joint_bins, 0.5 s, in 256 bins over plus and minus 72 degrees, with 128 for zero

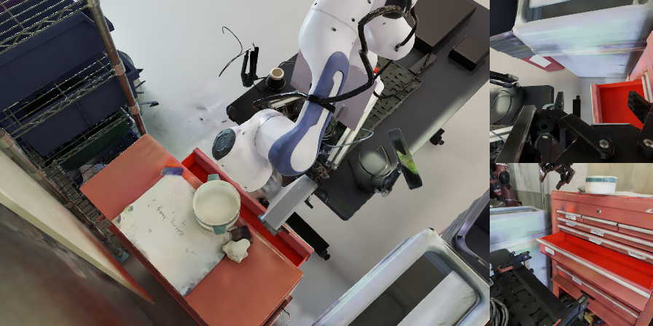R joints 11 17 2 -108 36 110 88, 532 255 24, -29 51 -81, 95 5 -31, 82. Camera 864 417 1030, -30 -33 -89, -75 66 0

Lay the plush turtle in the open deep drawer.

140 146 123 175 80 121 128 253
